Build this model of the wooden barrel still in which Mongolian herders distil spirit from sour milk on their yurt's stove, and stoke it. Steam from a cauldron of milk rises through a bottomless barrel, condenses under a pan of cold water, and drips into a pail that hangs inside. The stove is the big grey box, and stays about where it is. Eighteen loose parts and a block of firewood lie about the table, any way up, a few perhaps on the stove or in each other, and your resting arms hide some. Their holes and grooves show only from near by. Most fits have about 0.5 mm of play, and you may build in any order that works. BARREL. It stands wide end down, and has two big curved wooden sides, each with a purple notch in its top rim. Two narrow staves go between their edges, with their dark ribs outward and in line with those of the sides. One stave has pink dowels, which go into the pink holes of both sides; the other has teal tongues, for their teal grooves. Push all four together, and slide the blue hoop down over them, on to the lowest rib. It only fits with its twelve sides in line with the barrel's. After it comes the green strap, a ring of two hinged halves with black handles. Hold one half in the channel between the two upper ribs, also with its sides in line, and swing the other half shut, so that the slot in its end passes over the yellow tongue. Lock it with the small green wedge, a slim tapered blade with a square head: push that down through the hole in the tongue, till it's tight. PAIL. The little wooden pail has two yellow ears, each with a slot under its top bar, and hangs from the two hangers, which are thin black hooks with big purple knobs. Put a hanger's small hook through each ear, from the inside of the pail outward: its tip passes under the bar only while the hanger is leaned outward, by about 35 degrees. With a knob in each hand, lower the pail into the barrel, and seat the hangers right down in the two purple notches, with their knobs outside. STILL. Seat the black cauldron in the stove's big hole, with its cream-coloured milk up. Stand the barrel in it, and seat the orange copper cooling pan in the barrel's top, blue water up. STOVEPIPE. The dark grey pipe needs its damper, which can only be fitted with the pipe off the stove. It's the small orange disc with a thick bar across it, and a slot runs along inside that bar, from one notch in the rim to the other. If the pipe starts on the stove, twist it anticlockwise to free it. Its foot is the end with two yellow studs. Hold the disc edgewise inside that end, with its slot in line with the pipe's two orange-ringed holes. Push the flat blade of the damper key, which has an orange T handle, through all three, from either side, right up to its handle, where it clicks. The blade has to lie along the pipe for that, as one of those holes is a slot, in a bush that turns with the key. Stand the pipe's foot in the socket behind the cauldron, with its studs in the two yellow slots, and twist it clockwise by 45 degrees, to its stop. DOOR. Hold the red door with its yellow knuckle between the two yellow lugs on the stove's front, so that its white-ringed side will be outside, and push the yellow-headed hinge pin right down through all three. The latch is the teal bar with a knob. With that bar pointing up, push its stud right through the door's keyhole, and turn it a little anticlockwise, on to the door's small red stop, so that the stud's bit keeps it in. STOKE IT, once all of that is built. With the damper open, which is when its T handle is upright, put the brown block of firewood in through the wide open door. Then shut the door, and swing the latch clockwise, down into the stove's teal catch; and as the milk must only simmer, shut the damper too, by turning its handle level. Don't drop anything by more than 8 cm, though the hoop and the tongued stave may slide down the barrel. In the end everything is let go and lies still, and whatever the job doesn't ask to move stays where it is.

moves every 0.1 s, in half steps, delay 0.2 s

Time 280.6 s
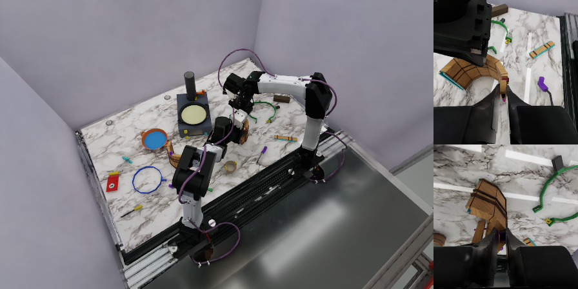C557 R529712421486596524569492572012 L530710402567526569573493432010

L490498487
L491500488
L491500488
L491500488
L492500491
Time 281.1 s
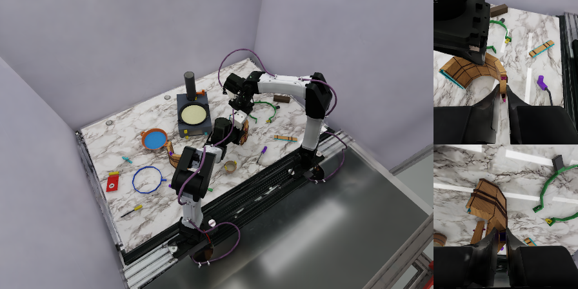C557 R529712421486596524570493571012 L530710401568526569573494431010

L495500494
L496504495
L495508496
L496508499
L496506499
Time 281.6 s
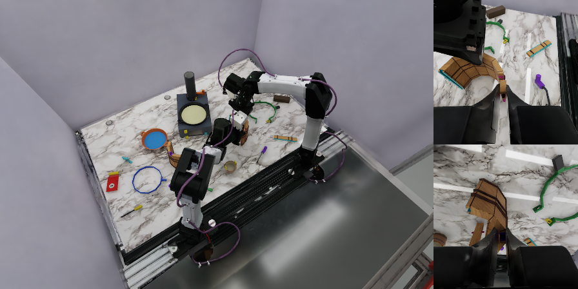C557 R529712421486596523570493571012 L530709399569525568571494430010

L496504502
L497504500
L499502502
hold
hold
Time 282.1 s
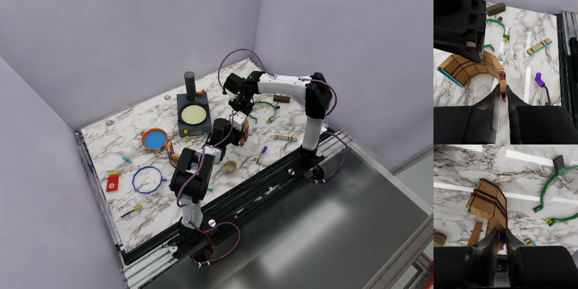C557 R529712421486596523569493572012 L530710399569527568571493430010

L501500506501500498491
L502500511
L502500511
L503500510
L504500508
L504500508
L504500508
L504500508
L504500508
L504500508
L503498510
L502498507
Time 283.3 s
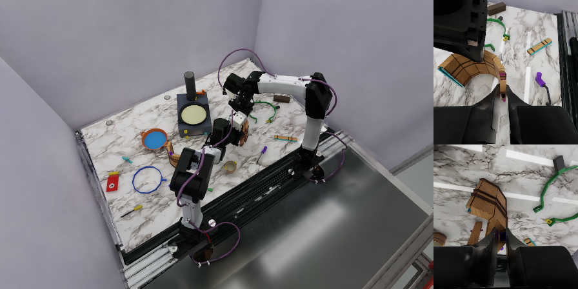C557 R529712421486596523569493572012 L529710399569527568571493430010

L501498506
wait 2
L502498504
L505498504
L506498505
L506498505
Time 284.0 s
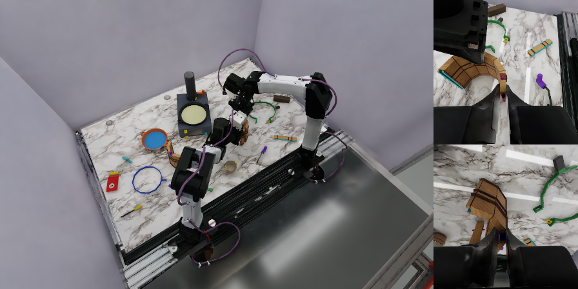C557 R529712421486596523569493572012 L530710400569526568571494430010

L508498503
L508498503
L509498502
L508498503
L508500503
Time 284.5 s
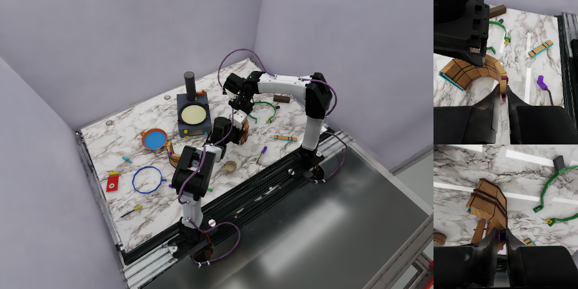C557 R529712421486596523569493572012 L530710401569526568571494430010

L506500505
L507498508
L507498508
L507498508
L506498505
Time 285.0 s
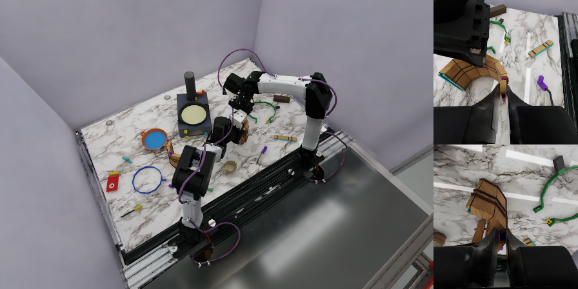C557 R529712421486596523569493572012 L530710402569526568571493430010

L506498505
L506498505
L506498505
L505498504
R497500498 L503498502
R495500496 L503498502
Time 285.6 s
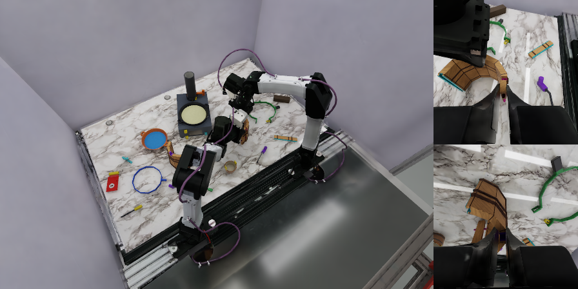C557 R529712421486596524568492572012 L531710402569526567571493430010

R495500496
R495500496
R495500496
R496500495
R495500496
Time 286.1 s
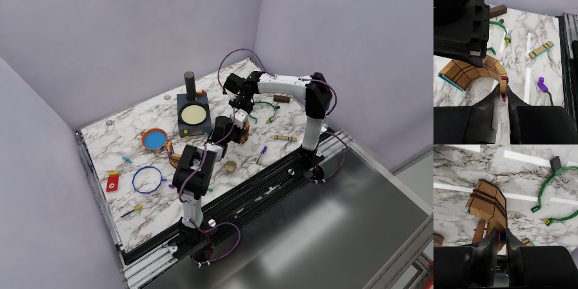C557 R530712422487596524569491572012 L531710402568526568572493431010

R495500496 L501498498
R495500496 L500498497
R495500496 L498498496
R495500496 L498498493
R495500496 L498498493
R495500496 L496496492
R495500496 L499496492
R495500496 L499496492
R497500498 L499498492
R495500496 L499498492
R495500496 L498498493
R495500496 L498500493
R497500498 L498498493
R497500498 L498498493
R495500496 L496496495
R495500496 L496496495
R495500496 L496496495
R495500496 L498496496
R497500498 L500496497
R495500496 L498496499
R495500496 L500498500
R495500496 L502498501
R495500496
R495500496
R495500496
R495500496
R495500496
R495500496
R495500496
R495500496
R495500496
R495500496
R495500496
R495500496
R495500496
R495500496 L498498496
R495500496 L494498491
R495500496 L494498491
R495500496 L492498484501498498491
R497500498 L490498480
R495500496 L488498479
R495500496 L490498480
R497500498 L490498480
R497498498 L492498481
R497500498 L492498481
L492498481
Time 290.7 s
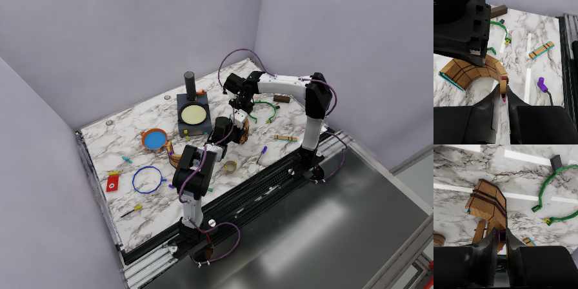C557 R530712421487596524570491571012 L531710402568526569572493431010

L492498484
R506500509505498496490 L493500490
R508500513506500495490 L496500495
R509500514508500493490
R509500514508500493490
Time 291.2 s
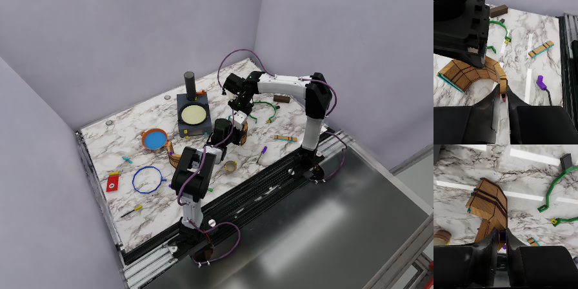C557 R528712419484597520569497572012 L530710400567525570573494432010

R509500514508500493490
R509500514508500496490
R509500514506500495490 L501502496
R509500512506500495490 L504502495
R509500512506500495490 L504502495
R509500512506500495490 L504502495
R509500512505500496490 L502502497
R509500512505500496490
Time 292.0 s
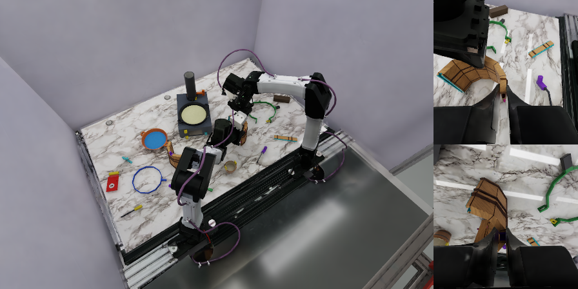C557 R528712419484597520569496572012 L530710400567525570573494432010

R507500510
R504500508
R502500504
hold
L496500502
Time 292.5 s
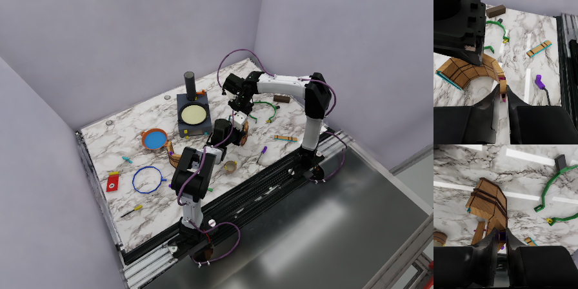C557 R529712420486596523569493572012 L531710399569525568572493430010

L495500504
L493500502
L490500503502500501491
L490500503
L490500503
L493500502
L494500501
L496500502
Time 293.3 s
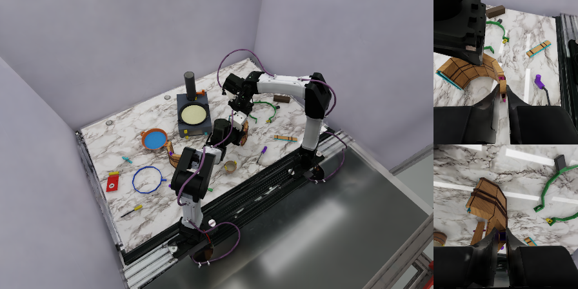C557 R529712420487596523569493572012 L530710399569525568571493430010

L496500502
L496500502
L496500502
hold
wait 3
L502500501
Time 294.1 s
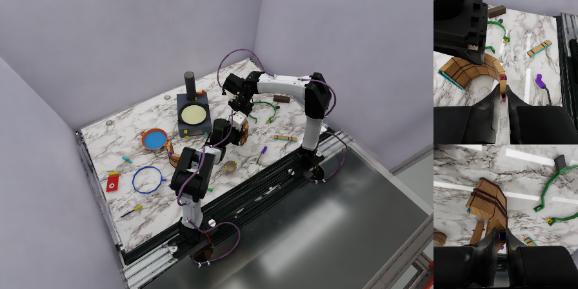C557 R529712420487596523569493572012 L530710400569525568571494430010

L502500504
L504500505
L505500506
L506500505
L507500508
L508500506
L510500507
L511500508
L510500510
L510500513
L509500514
L511500516
L511500518
L511500518
L511500518
L510502517
L510504517
L508504513
L507504508
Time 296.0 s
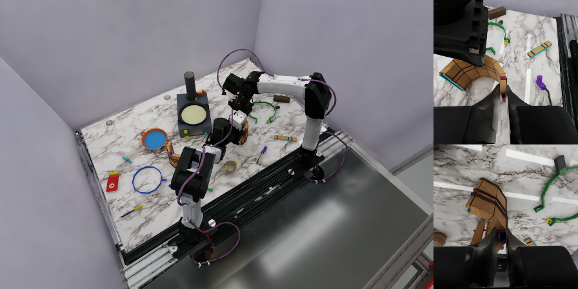C557 R529712420486596523568492573012 L530709400569525568571494430010

L506500505
L503496502
hold
hold
hold
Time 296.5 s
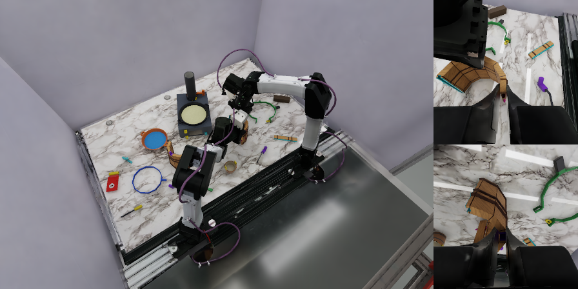C557 R529712421486596523568492573012 L531710402569525568572494430010

L502498501
L503498502
L504498505
L505498506
L505498506
L505498504
L503498502
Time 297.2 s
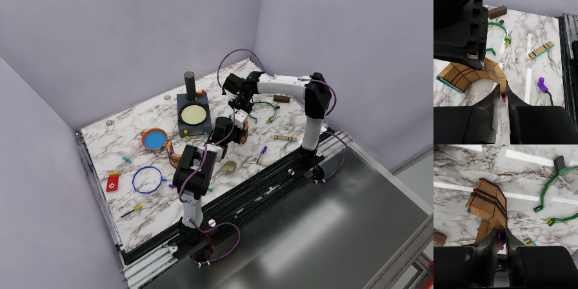C557 R529712421486596523569492572012 L531710402568525568572494431010

L503498502
L503498502
L503498502
L503498502
L503498502
L503498502
L503498502
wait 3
L501498498500500500515
L501498498500500500515
L501498498500500500514
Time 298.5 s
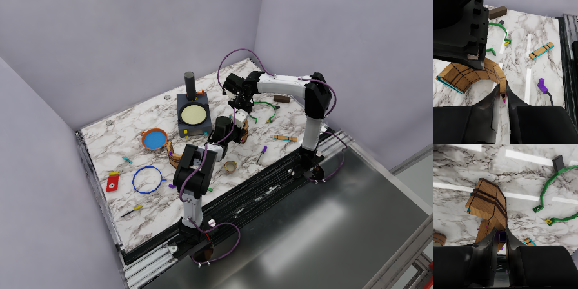C557 R529712421486596523569492572012 L532710403568525568572494431010

L497502498
L491508498
L491508498
L492508497
L489506492
L485504484
L481502478
L475500474
L469496467
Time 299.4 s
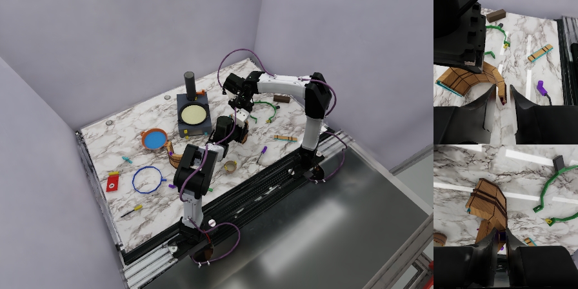C557 R529712421486596523569493572012 L533709403569524568571494430024

L469490465
L473490463
L477494463
L479500465
L479502467
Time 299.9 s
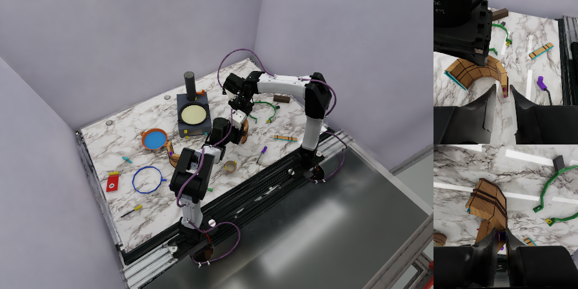C557 R529712421486596523569493572012 L529708400568524570573494432024

L479504467
L481502466
L485502469
L489504474
L493506480
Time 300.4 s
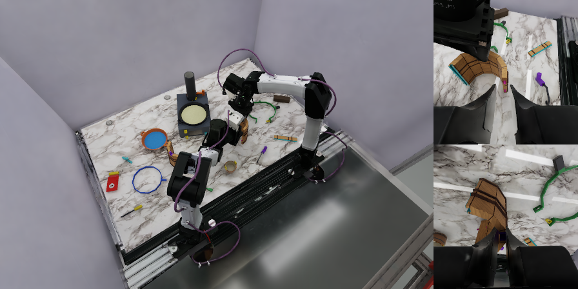C557 R529712421486596523569493572012 L526707398568524570573494432024

L493508480
L493508480
L493508480
L495506484
L497502490
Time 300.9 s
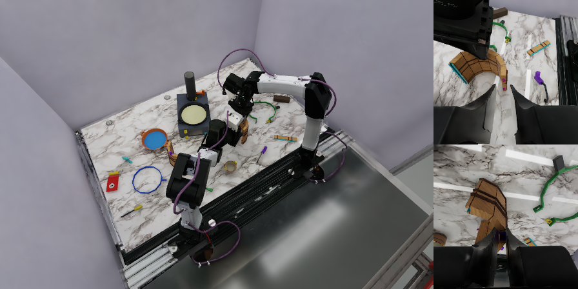C557 R529712421486596523569493572012 L525707396568524569572493431024

L499502494
hold
hold
hold
hold
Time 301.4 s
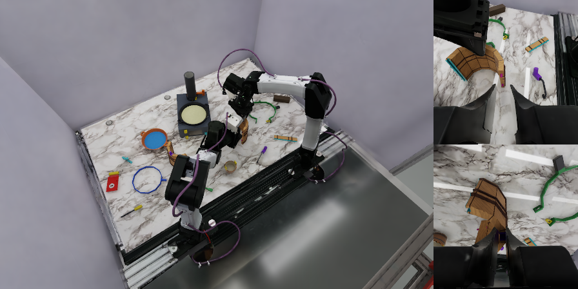C557 R529712421486596523569493572012 L525707394569525568571493430024

hold
R500500500500500500523
R500500500500500500523
R500500500500500500521
R498498506
R497498508
R497498508
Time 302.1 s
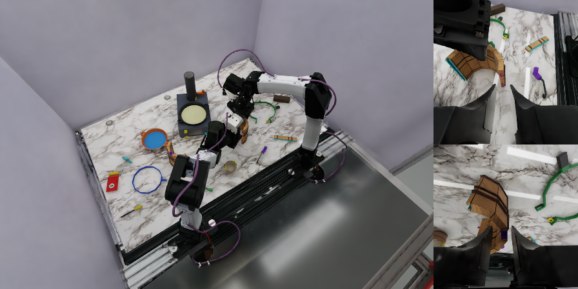C557 R529713420487597521569494572034 L525707394569525568571493430024

R497498508
R498490506
R499484504
R500476503
R500470500
R505440494
R506414489505502504500
R504420491505502504500
R506442495505502504500
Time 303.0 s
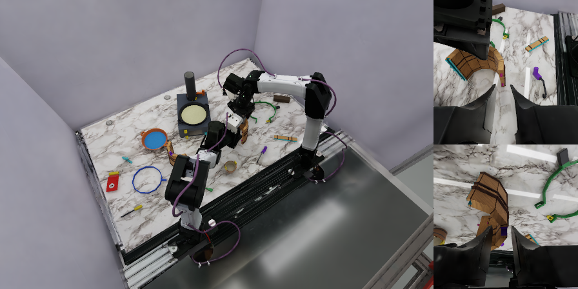C557 R530712419488597520568494573034 L525707394569525568571493430024

R510472497
R509488502
R503490502
R502488504
R501488506
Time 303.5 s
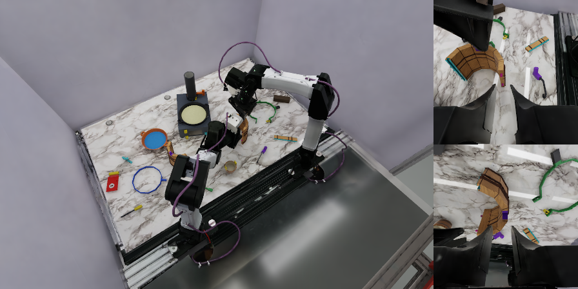C557 R530703417486597521567494574034 L525707394569525568571493430024

R498488506
R496490505
R498494503
hold
hold
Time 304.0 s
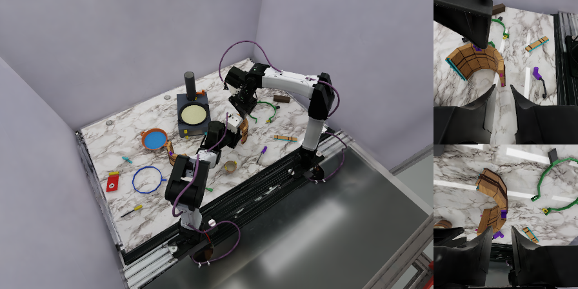C557 R530702418486597522569493572034 L525707394569525568571493430024

hold
R526486495498492499519
R553472489496482495519
R576462484495474494514
R594472478490466490500
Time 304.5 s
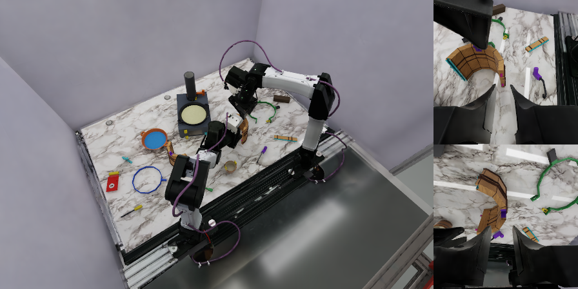C557 R531701418486596523568493573045 L525707394569525568571493430024

R605492476485462486500
R604510470482460484500
R600532469482458484500
R595546469482456487500
R590556470481456488500
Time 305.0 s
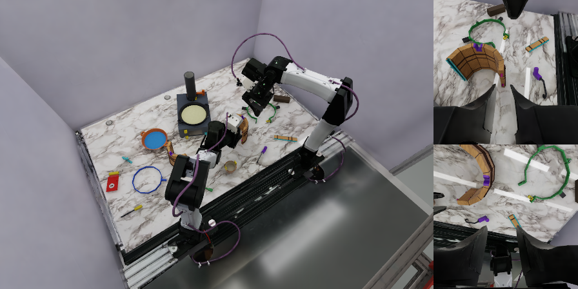C557 R547692416484596521557491582052 L525707394569525568571494430024

R579568474483458492500
R567578477484460495500
R560588480484462498500
R548592486488466503500
R539594491490468507500
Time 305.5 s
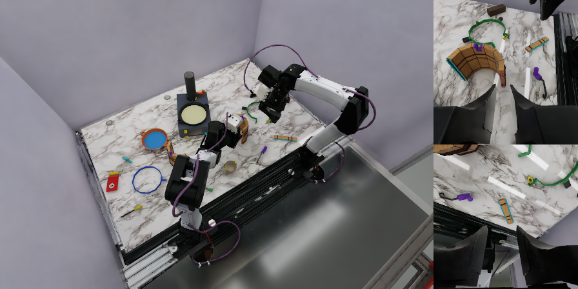C557 R565700411487598513540493592052 L525707394569525568571494430024

R532592491491470508500
R515572496493474510500
R510564497496476509500
R507556498496478509500
R512556494494482508500
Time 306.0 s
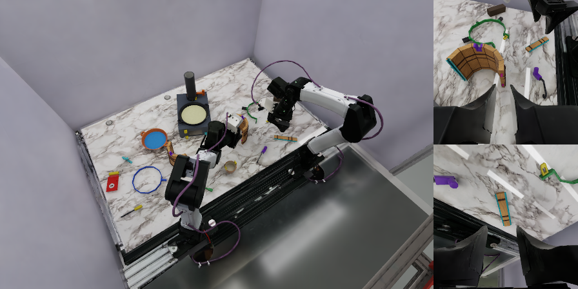C557 R575712409487599507529497596052 L525707394569525568571494430024

R512552494492484507500
R508548493492486507500
R504544491492486507500
R503540490492488507500
R503538490491488508500
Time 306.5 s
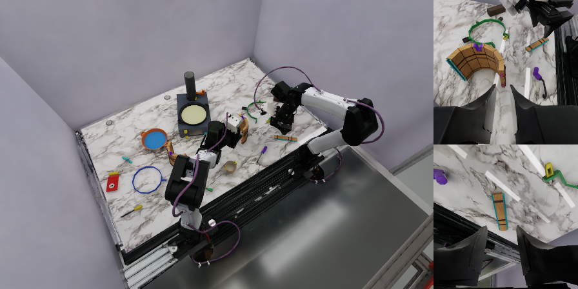C557 R578719409485599507521496598052 L525707394569525568571494430024

R504538488490490507500
R505538486491490506500
R502534487491492506500
R500528487491492506500
R496524489491494506500
